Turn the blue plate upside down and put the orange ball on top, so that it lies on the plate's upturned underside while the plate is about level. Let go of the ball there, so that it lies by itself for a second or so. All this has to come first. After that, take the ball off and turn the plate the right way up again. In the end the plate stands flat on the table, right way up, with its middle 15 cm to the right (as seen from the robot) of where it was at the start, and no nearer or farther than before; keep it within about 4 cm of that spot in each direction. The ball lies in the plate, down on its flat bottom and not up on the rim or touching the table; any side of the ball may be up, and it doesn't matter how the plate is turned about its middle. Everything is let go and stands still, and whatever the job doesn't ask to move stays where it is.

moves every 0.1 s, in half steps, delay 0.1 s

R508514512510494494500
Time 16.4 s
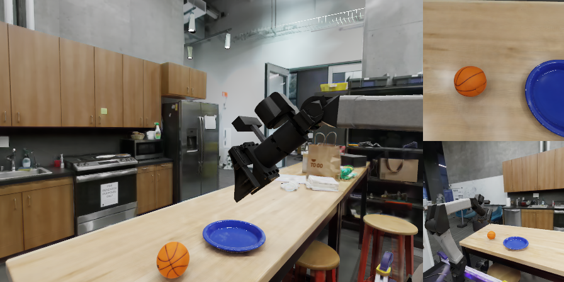C504 R521543383440566545560500580073

R515528524519490486500
R527546537528484478491
R537566545533480471491
R542574551536480466490
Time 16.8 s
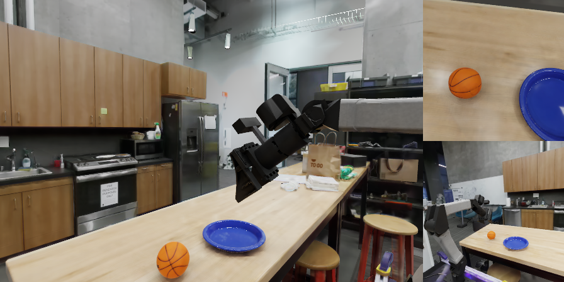C504 R523546387440564548554488583059

R539572554541478464500
R535564555543476467490
R536560556546476468500
R537558558546476468492
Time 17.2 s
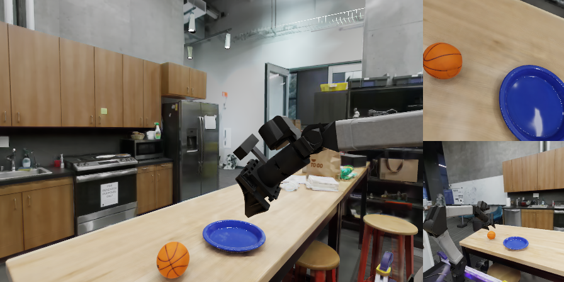C504 R529556394444564553541466585052

R536556556546476468500
R535554558546476468491
R533554556546476468500
R533554556546476468491
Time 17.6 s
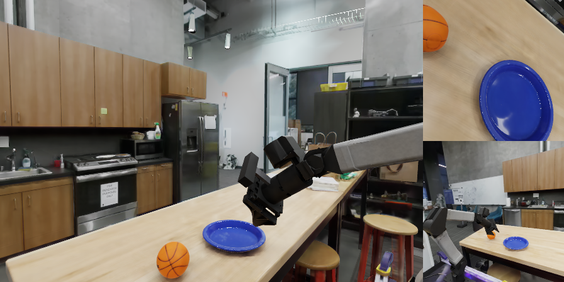C504 R534565402446560559524444579040

R533554556546476468500
R532558555545474466492
R529566554543474467500
R524574548542472466493
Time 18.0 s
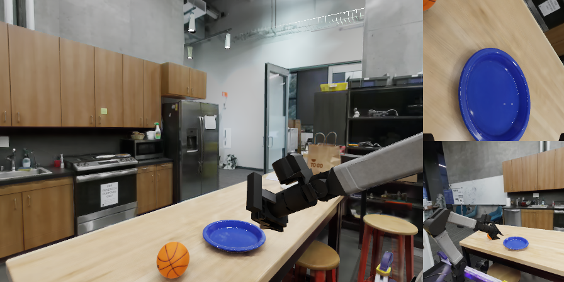C504 R540572410449554567508425566029

R517574541540472467500
R505550524530476476500
R497540518528478481500
R493534514527480485500
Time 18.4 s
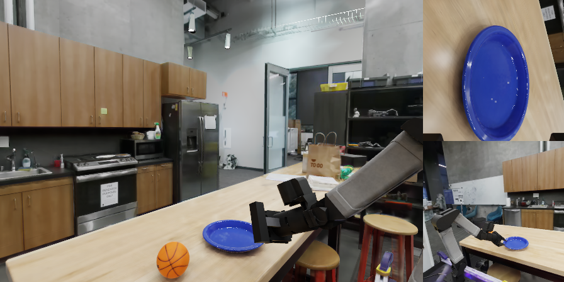C504 R543580416449550570491416553029

R497548508522482483500
R503556500517484483500
R503542497511488488500
R502532496509490489500
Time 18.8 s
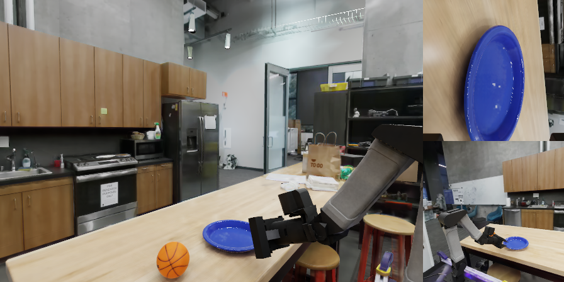C504 R542585418447546572482412543029

R500532494508490491500
R502544490506490489500
R507554486502492487500
R507554486502492487500
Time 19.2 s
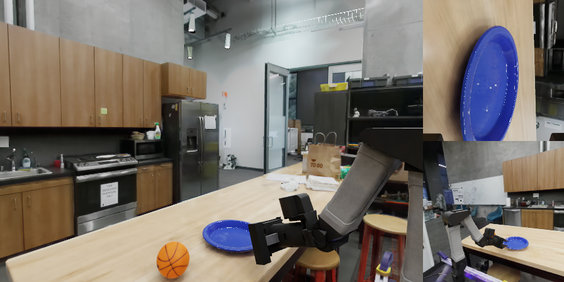C504 R541586419446542573479409537029

R505544488502492487500
R505536488501494492500
R507532486496496493500
R507534483495496494500
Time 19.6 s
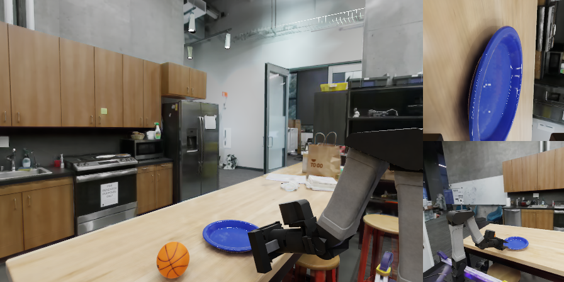C504 R541586420445540574476408532029

R508538482492496494500
R510540481491496492500
R510538484491498492500
R506524489493498495500
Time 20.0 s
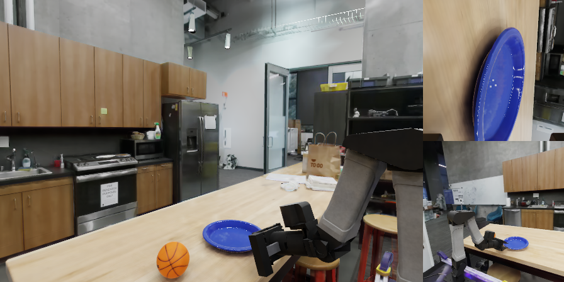C504 R542590418445542572474409534029

R503512495
R503506497
R502506499
R502504499
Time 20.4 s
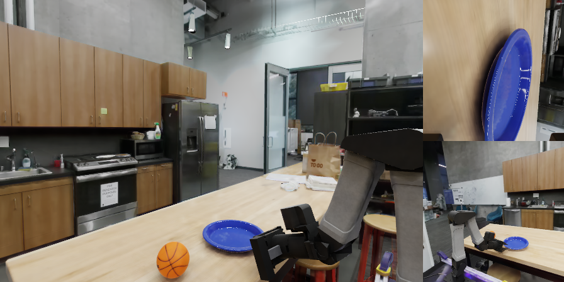C504 R542590418445543572473410534029

R500504497
R500504497
R500504497
R502504499
R500504497
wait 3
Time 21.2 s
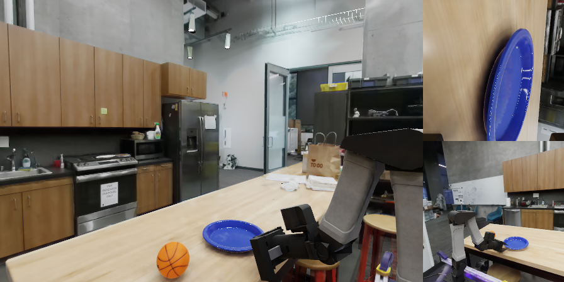C504 R542591418445544571473410535029

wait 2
R498504501
R497510500
R494514500
R493512501
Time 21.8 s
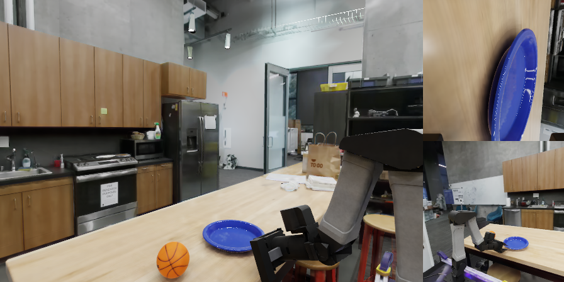C504 R542594417446547570471412537029

R489500502507502505500
R485494508508502506500
R486490515508502506500
R489490518508504506500
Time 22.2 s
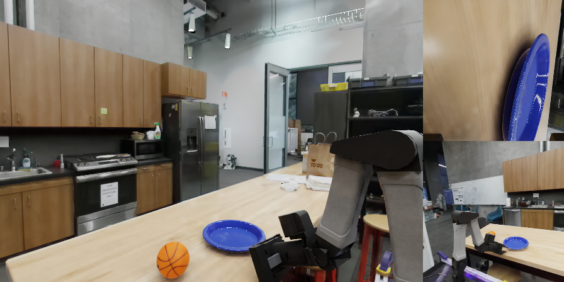C504 R541597416446548569470412537029

R487494519508504506500
R500500500500500500500
R500500500500500500500
hold
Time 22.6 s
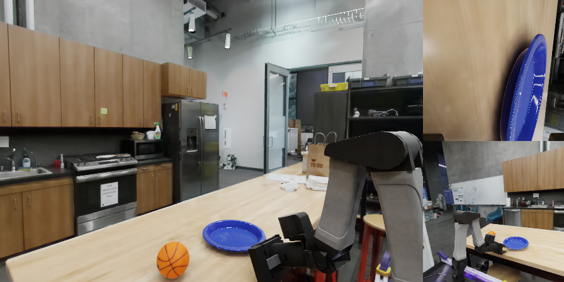C504 R541597417445546570471411536028

hold
R498508504501504502500
R497514508503506503500
R493514514503506503500
R492512515
R490512516
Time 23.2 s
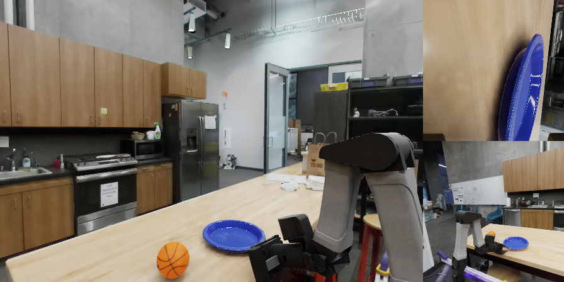C504 R540597418445543571472410533027

R487514519494504500500
R487514522494504500500
R487514522494504500500
R487514519494504500500
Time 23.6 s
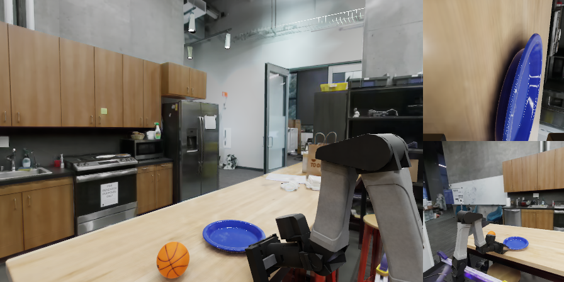C504 R539597420445543572473410533027

R487514519494504500500
R487514519494504500500
R487514519
R490514516494502500495
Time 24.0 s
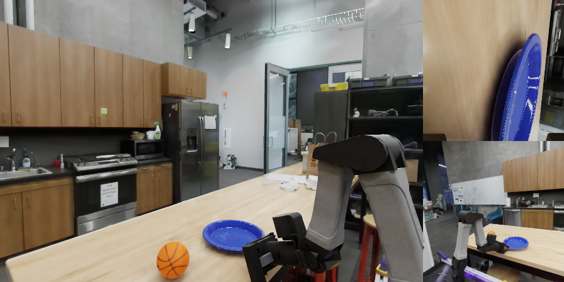C504 R537597422445543572473410533027

R492514512496502498495
R495512510496502498487
R494508511497502500493
R495508510497502500481
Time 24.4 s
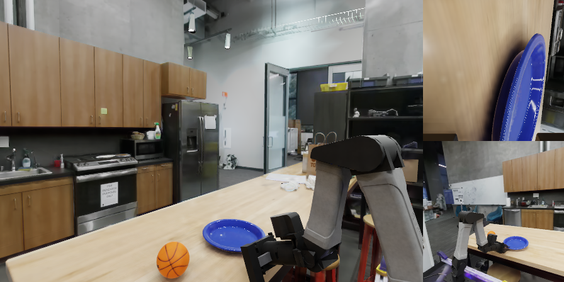C504 R537597423445543572473410533009

R497512505494502500490
R500516503493502498492
R502514499495502497493
R503514497495502497493
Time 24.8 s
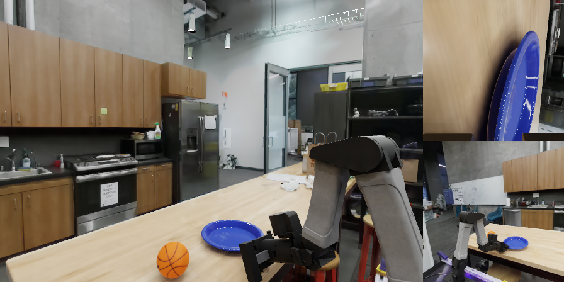C504 R536597424445542572474409533007

R500492500495502497493
R498470504
R494426511
R488384516
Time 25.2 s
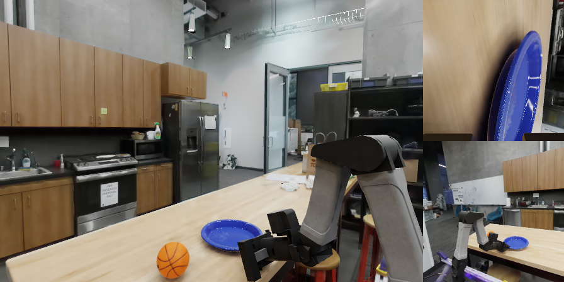C504 R535596425446546570472411537007

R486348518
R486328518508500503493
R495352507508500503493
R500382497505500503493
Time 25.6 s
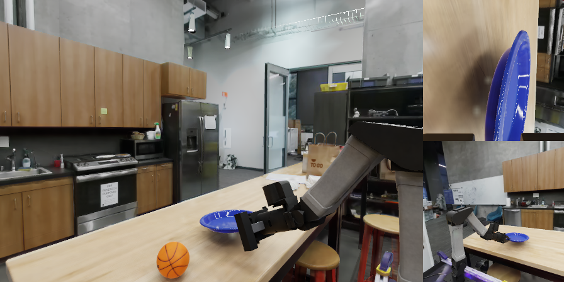C504 R533575428447547570472412537002

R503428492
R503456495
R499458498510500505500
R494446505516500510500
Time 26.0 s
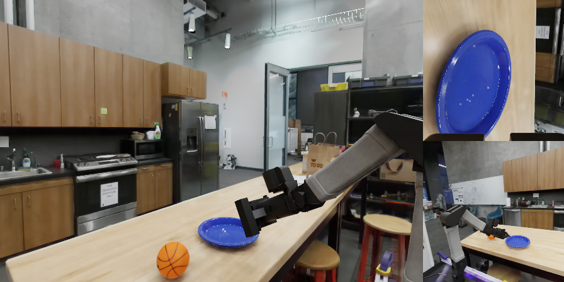C504 R535574426449553567468415543000

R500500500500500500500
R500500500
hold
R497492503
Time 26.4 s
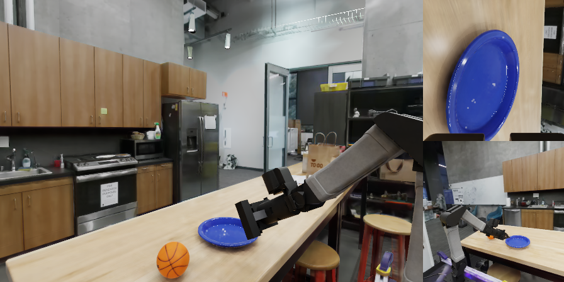C504 R535576425450556566467417545000

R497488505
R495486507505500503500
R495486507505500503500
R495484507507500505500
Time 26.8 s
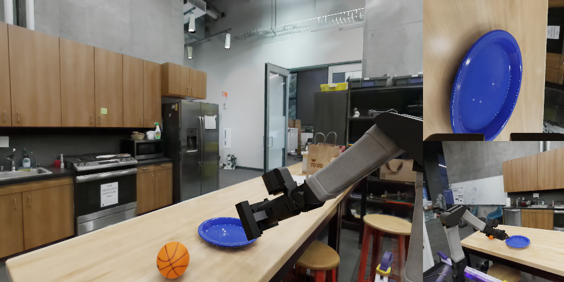C504 R536576425450556566467417545000

R495484507507500505500
R495484507507500505500
R500504500511500506520
R506524492514498509520
R509552489514498509526
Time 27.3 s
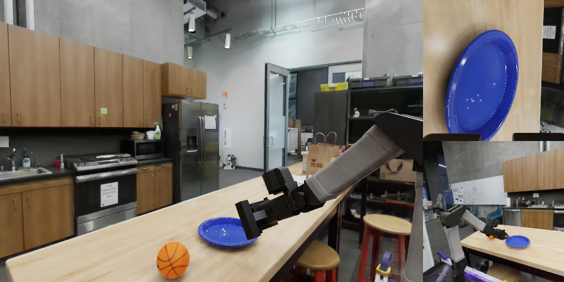C504 R535576425448552568469415542022

R506562492511498506507
R498548501512498508505
R494522508516496510500
R495506510518496511500
